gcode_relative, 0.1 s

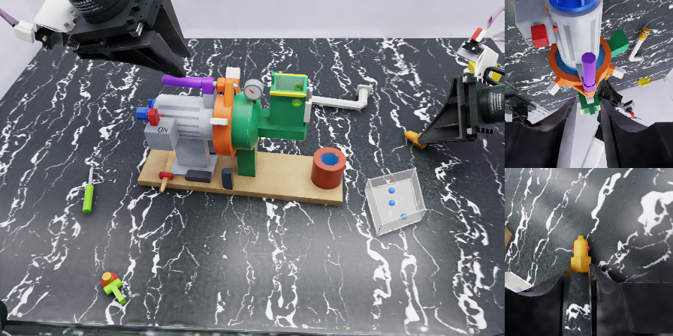R 398 -277 28, 43 70 -57, 51 -71 -49, 21. L 309 122 222, 22 -27 -94, 96 -9 25, 27. Camera -104 -8 483, 67 5 -74, 6 -100 -2

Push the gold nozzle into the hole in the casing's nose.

T1 G91 G1 X-0.5 Y-0.3 Z4.8 A0.1 B0.1 C0.1 S0.0
T2 G91 G1 X0.0 Y0.0 Z0.0 A0.0 B0.0 C0.0 S27.9
